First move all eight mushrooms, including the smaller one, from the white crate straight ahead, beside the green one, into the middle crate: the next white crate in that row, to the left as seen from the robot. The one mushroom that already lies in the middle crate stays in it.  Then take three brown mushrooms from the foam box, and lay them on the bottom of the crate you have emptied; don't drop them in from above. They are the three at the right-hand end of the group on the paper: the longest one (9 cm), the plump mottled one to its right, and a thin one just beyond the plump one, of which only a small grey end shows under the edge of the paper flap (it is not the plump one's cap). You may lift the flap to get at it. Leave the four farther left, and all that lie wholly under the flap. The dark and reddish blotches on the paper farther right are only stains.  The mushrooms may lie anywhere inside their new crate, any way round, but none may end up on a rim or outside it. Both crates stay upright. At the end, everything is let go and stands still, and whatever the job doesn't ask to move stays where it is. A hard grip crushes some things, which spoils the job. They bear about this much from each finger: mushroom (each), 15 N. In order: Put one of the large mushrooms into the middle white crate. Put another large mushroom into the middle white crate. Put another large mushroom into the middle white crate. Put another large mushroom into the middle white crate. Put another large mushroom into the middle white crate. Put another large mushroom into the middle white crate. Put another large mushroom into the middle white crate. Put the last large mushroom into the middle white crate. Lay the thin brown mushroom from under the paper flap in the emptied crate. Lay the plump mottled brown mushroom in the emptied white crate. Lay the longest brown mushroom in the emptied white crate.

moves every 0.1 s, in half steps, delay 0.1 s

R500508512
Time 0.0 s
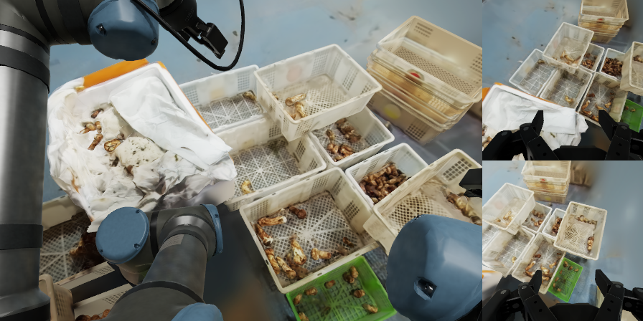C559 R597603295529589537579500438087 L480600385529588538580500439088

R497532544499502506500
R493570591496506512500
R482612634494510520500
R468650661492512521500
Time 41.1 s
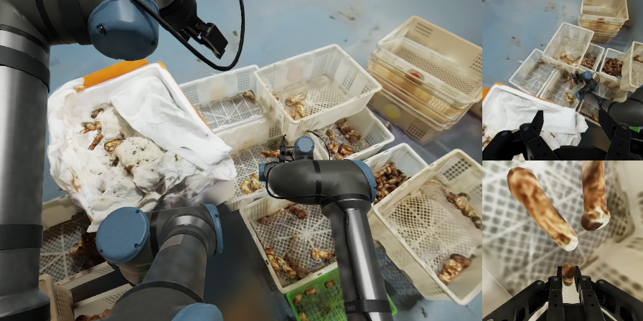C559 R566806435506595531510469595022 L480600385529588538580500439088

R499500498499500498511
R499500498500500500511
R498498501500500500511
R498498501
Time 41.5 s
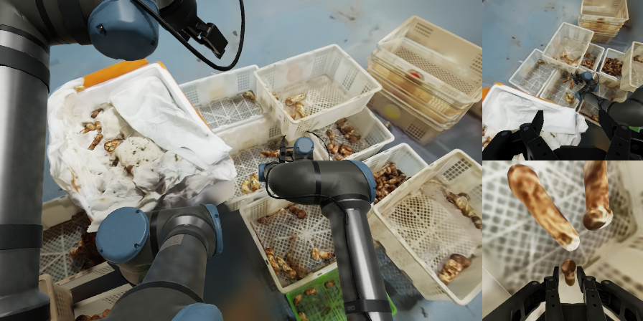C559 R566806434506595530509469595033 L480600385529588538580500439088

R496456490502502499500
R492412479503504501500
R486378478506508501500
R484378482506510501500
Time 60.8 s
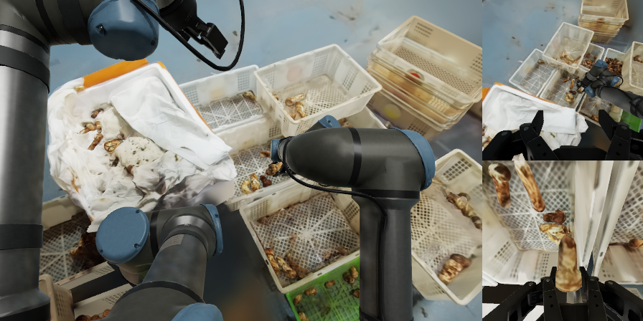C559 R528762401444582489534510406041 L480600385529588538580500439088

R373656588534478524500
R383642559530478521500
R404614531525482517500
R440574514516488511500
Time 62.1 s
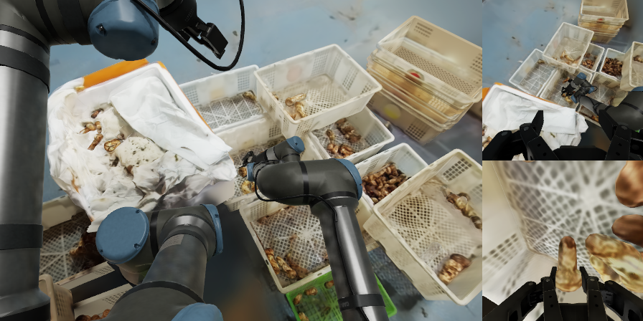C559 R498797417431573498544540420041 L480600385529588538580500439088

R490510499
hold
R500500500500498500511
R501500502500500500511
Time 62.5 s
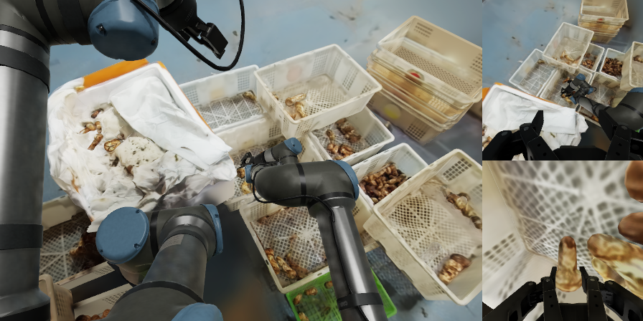C559 R497799417431573498544540420041 L480600385529588538580500439088

R501502502500500500510
hold
R524462485506490499500
R550422474513482499500
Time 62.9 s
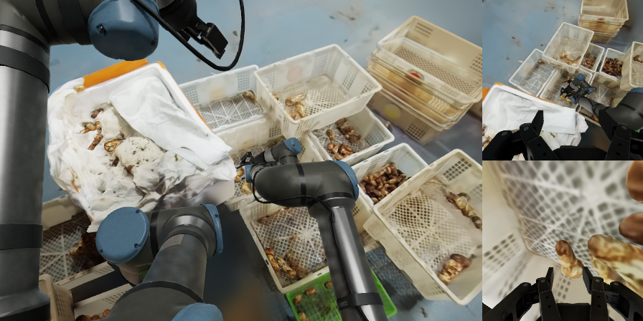C559 R497798417431573498545540420052 L480600385529588538580500439088

R562388459521474499500
R557388455523470500500
R550388448525466499481
R549390446527464498481
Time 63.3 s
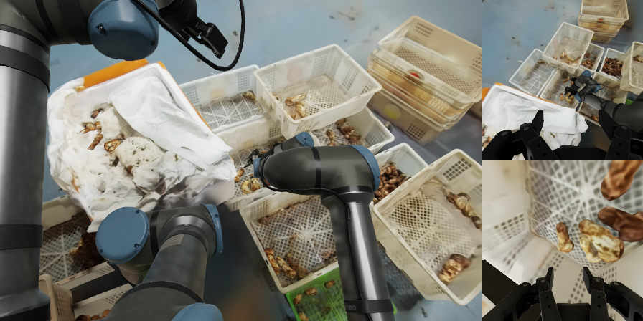C559 R508778408433574495559550437051 L480600385529588538580500439088

R545392444527464498482
R544394442528464499500
R542396443528464499500
R542396443526464500500
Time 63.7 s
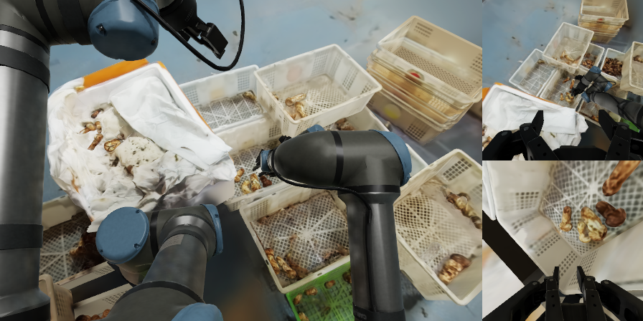C559 R516759396435575492572558462033 L480600385529588538580500439088

R540398442526464500500
R540398442526464500500
R523436465516478499500
R511472488507490500500
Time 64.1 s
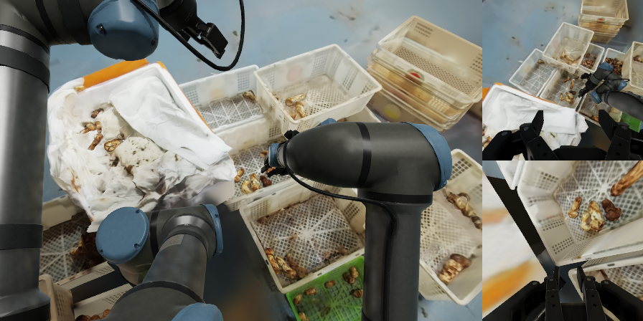C559 R522744387436576490577562485033 L480600385529588538580500439088

hold
hold
hold
hold
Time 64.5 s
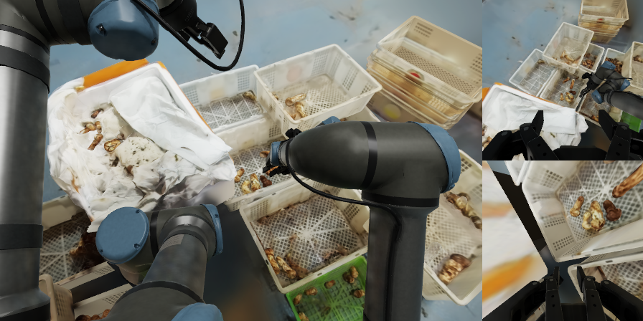C559 R523742387436576490577563487033 L480600385529588538580500439088

R504514491502498499500
R514550465506490494500
R530600427513478490500
R545640387517468485500
R555664353518458484500
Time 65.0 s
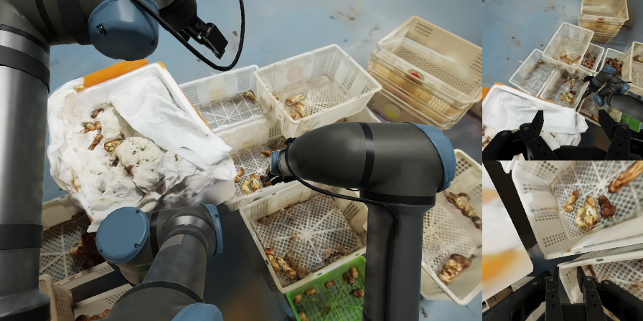C559 R527757376442580488581559500033 L480600385529588538580500439088

R561668325520452483500
R564656307518446484500
R562634301517446485500
R557608311513448487500
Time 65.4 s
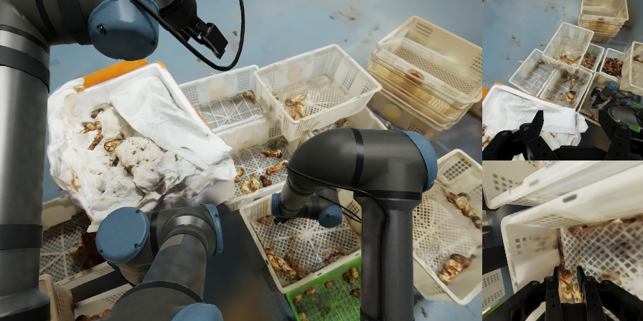C559 R537783346454587482582549529033 L480600385529588538580500439088

R549580333511456488500
R539552370508464490500
R525528416504478495500
R510510463502490499500
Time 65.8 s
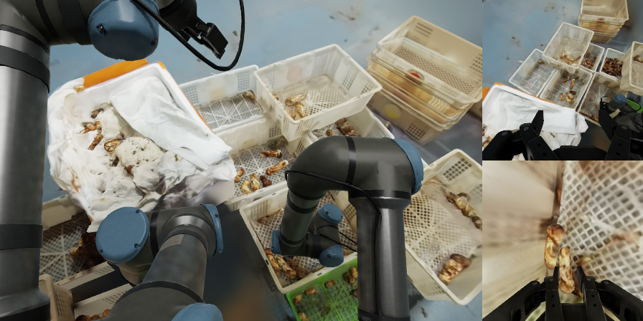C559 R546797316466591477573541555033 L480600385529588538580500439088

R503502489
hold
hold
hold
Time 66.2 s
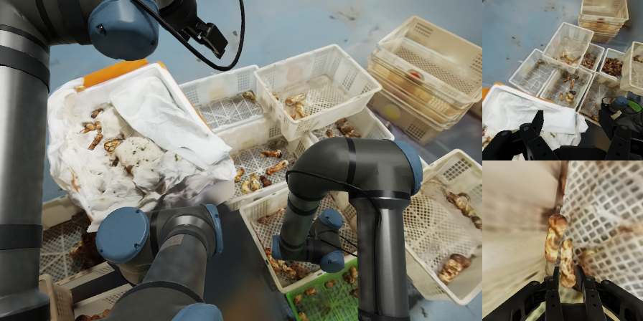C559 R546798315466591477573541556033 L480600385529588538580500439088

R496510498501498497500
R490522495502496496500
R486530492504496495500
R490522495
R492522495
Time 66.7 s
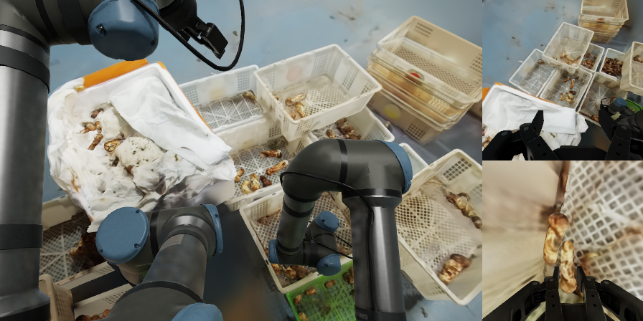C559 R545802314469593478572538558033 L480600385529588538580500439088

R491524494
R489530493
R491522496
R494512499
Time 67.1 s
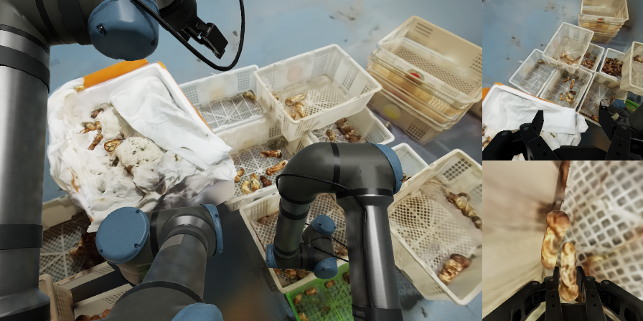C559 R543806313469593478572538558033 L480600385529588538580500439088

hold
R500500500500498500493
R500500500500500500493
R500500500500500500493
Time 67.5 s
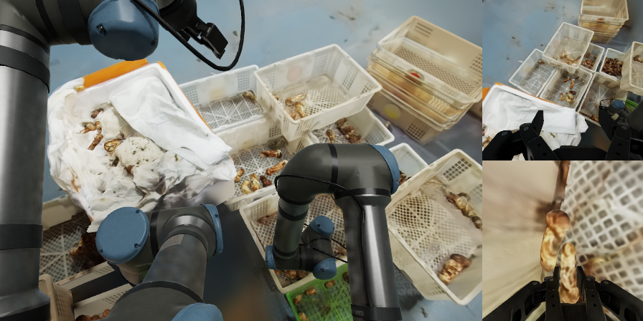C559 R543807312469593478572538558026 L480600385529588538580500439088

hold
R513458520503500498500
R524414539506502499500
R530386564511506498500
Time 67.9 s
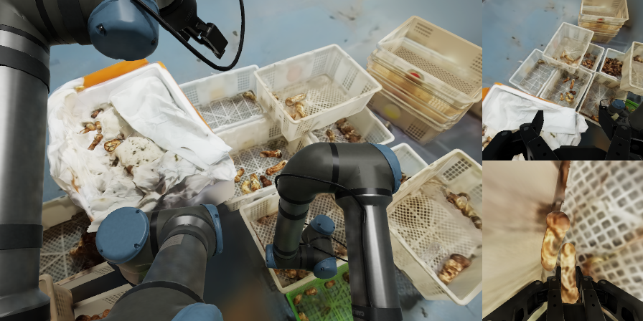C559 R544803314470593479573537558026 L480600385529588538580500439088

R528392572511508498500
R524400584514510496500
R522402588517512497500
R519406592520514497500
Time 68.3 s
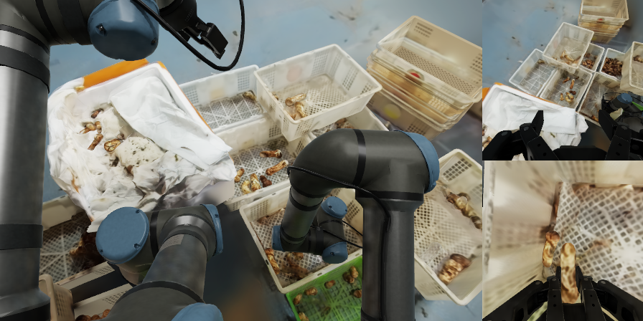C559 R549781330471595489577530557026 L480600385529588538580500439088

R519406594520516497500
R516410598520516497500
R514412602520516497500
R514414602521516499500
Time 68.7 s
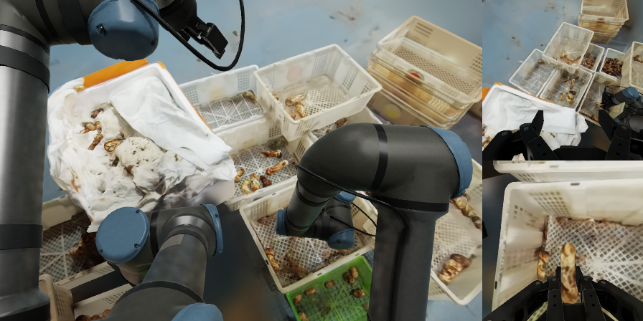C559 R552765348472596504582522552026 L480600385529588538580500439088

R512414603522516498500
R512416606523516500500
R511418609523516500500
R511420609524516501500
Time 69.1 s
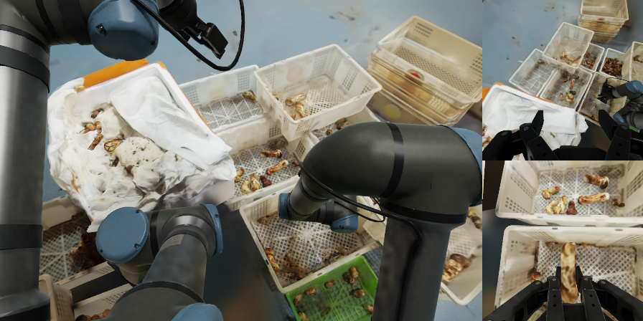C559 R554751365473595518587515547026 L480600385529588538580500439088

R511418609524516501500
R511420609524518501500
R510420611524518504500
R509422612525516503500
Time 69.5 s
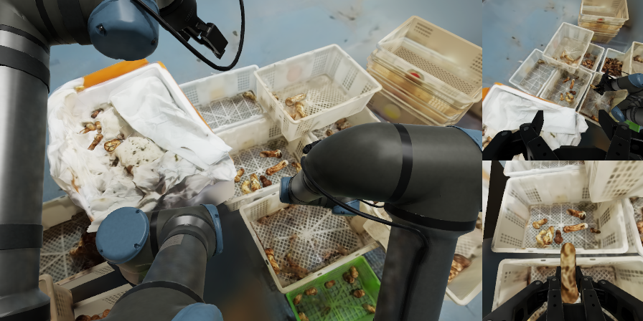C559 R556735387476590537592509538026 L480600385529588538580500439088

R509420612525516503500
R506450570515510502500
R502476529507504503500
hold
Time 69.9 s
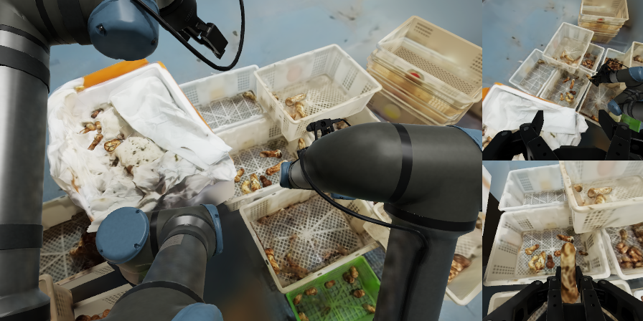C559 R557726401477584548594507533026 L480600385529588538580500439088

hold
hold
hold
R503508508499502498500
R504536528496506500500
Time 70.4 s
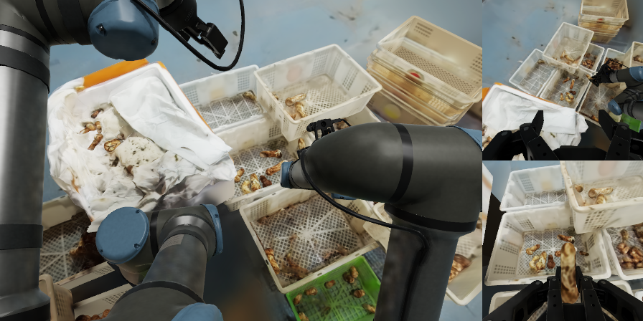C559 R557726401477584548594507533026 L480600385529588538580500439088

R505580553489512502500
R506624574483516503500
R506660581480520503500
R506684578478522502500
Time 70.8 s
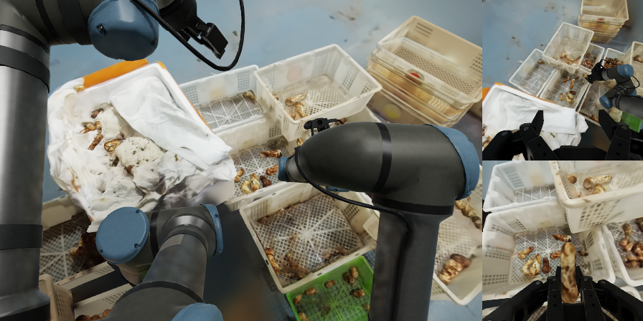C559 R559745414480588543597511523026 L480600385529588538580500439088

R505700568478522502500
R503702554478522502500
R502694537479522501500
R500670519481520500500
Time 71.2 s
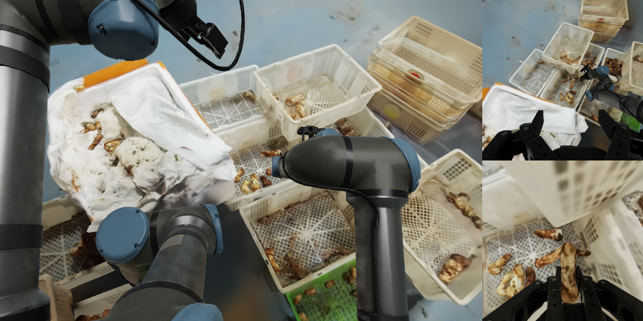C559 R559781425484593534599514507026 L480600385529588538580500439088

R500634507486514500500
R498586501490508499500
R499540498
R498512497
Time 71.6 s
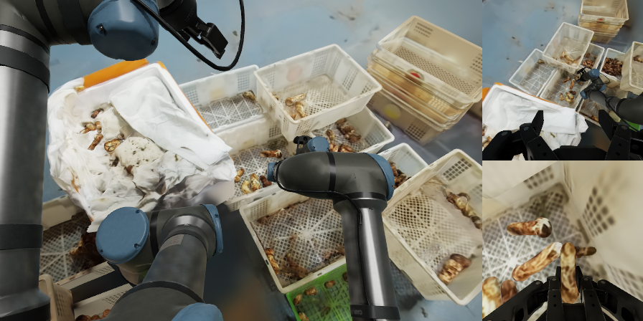C559 R560798426487595528599514500026 L480600385529588538580500439088

R498504497
R498504497
R498504497
hold
hold
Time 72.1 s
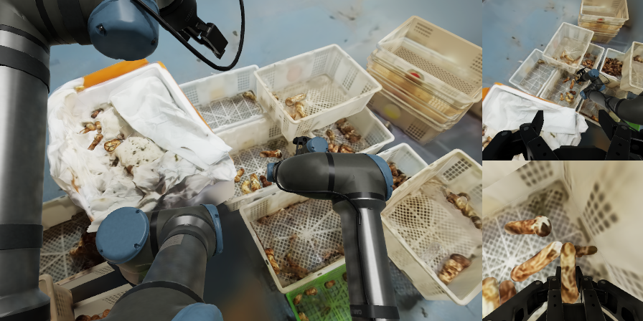C559 R559799426487595528599514500026 L480600385529588538580500439088

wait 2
R498510504
R497522507
R496530509
R498524508
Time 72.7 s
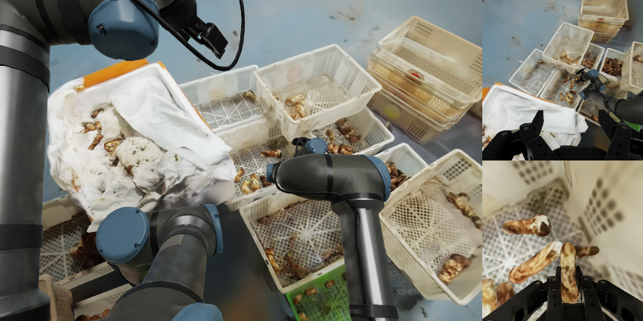C559 R559801427487595528599514500026 L480600385529588538580500439088

R499512506
hold
R498498501500500500511
R498498501500500500511
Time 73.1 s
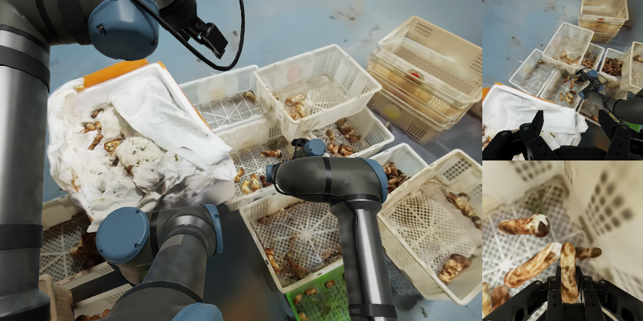C559 R559804427487595528599514500026 L480600385529588538580500439088

R500498500500500500511
hold
R506456487
R510412475
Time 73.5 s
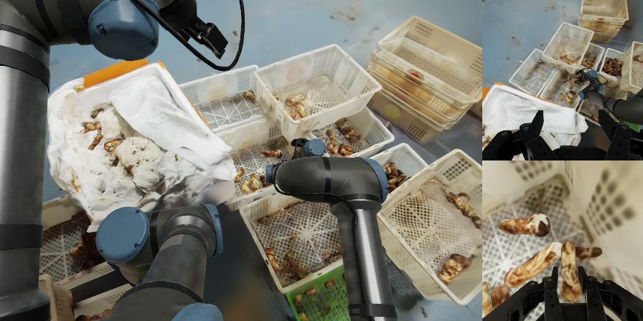C559 R559803426487595527599514500037 L480600385529588538580500439088

R514378465
R511380465501502502500
R506382461500502504465
R502382458500504504465
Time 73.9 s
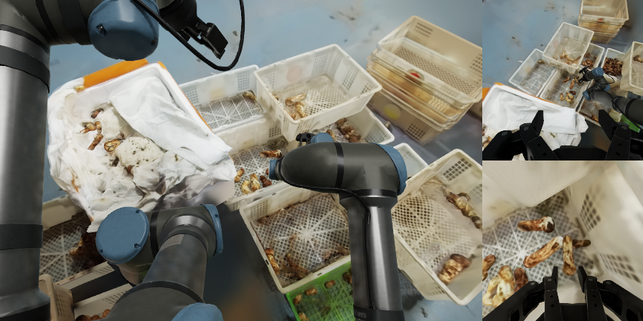C559 R560781419486595527599515499036 L480600385529588538580500439088

R499384453500504504466
R495384451499506503483
R491388447499508506500
R485388446497510507500
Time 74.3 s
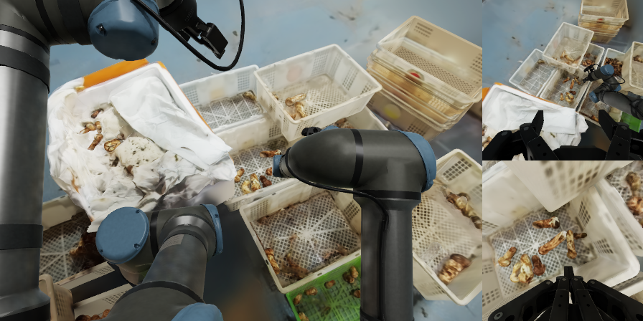C559 R560760410485595527598517495002 L480600385529588538580500439088

R477394441498510508500
R474396439498510508500
R465402432496512509498
R459404431495514510498
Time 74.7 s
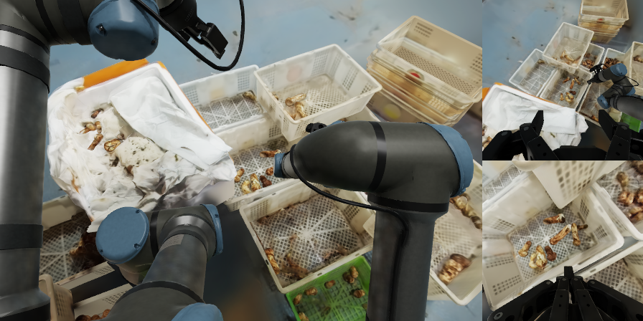C559 R555741399482595527597522488002 L480600385529588538580500439088

R452412426494516513498
R446418425494518513498
R463450452498512508498
R484478482
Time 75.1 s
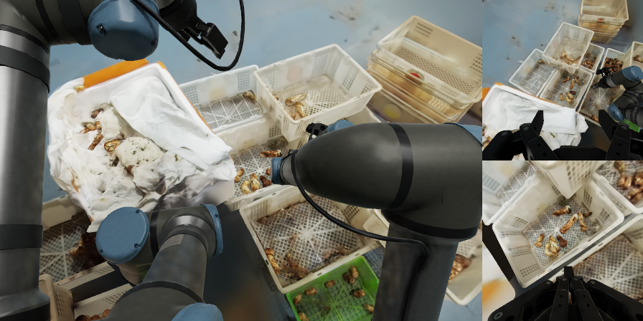C559 R547726386477594525593528477002 L480600385529588538580500439088

hold
hold
hold
R492524491494502501498
R470580471480508505498
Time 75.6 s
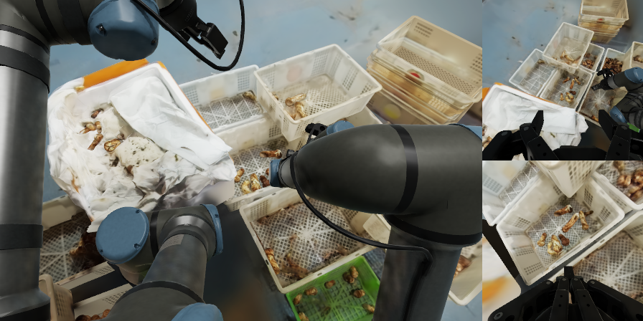C559 R546727385477594525593529477002 L480600385529588538580500439088

R441656435460518508498
R419716397444526509498
R414746358435532505498
R419746332433532499498
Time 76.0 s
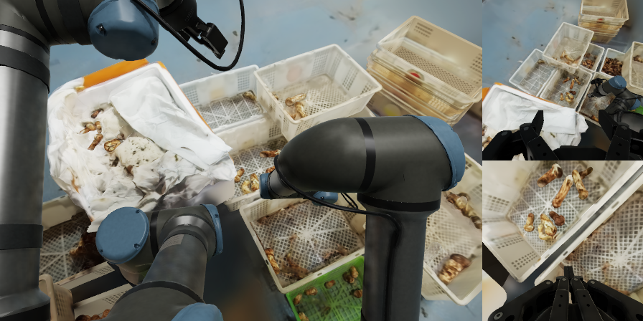C559 R534762369474597499587522456002 L480600385529588538580500439088

R434718322437530494498
R451670342448524492498
R473606392465518493498
R488546451485508498498
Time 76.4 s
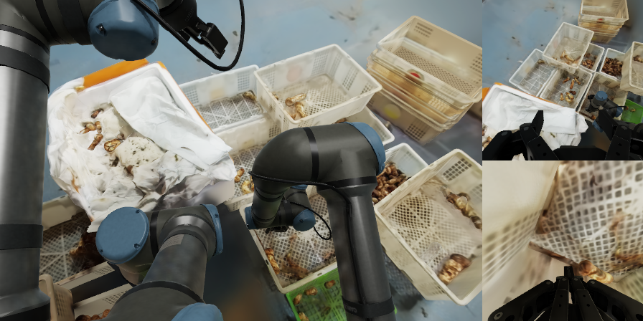C559 R524795339476592470578500438002 L480600385529588538580500439088

R498510489
hold
hold
hold
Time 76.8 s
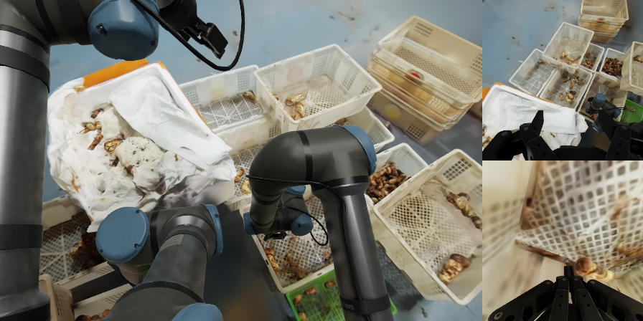C559 R524797338475592469578500437002 L480600385529588538580500439088

hold
R496510498
R493522493
R490530492
R490530492
R490528492
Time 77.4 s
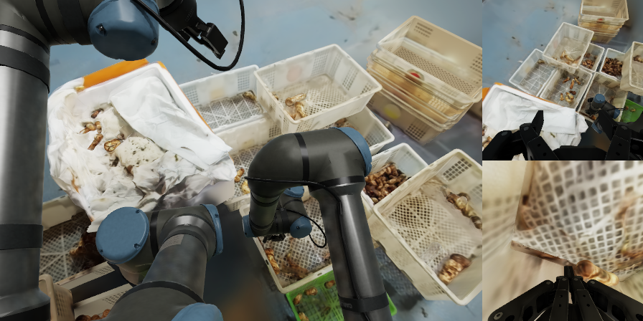C559 R523801337475592469578500437002 L480600385529588538580500439088

R490528492
R490530492
R490530492
R503518486
